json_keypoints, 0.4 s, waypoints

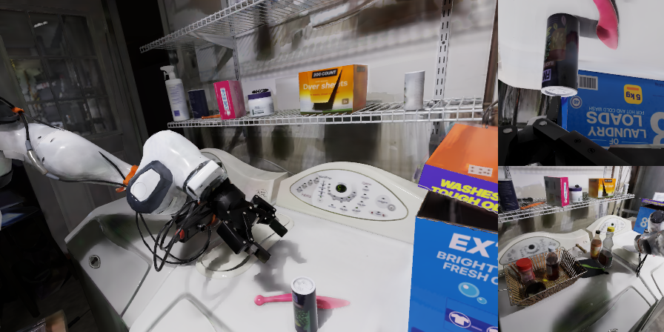R 485 -176 123, 26 -74 -63, 93 37 -5, 88. Camera 198 -479 417, 60 75 -29, 75 -65 -12
{"arm": {"points": [454.1, -87.8, 197.7, 435.1, -196.0, 125.3, 535.4, -155.9, 119.8]}}

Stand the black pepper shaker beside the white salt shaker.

{"arm": {"points": [429.3, -83.3, 191.3, 402.3, -188.4, 116.6, 506.8, -159.0, 116.4]}}
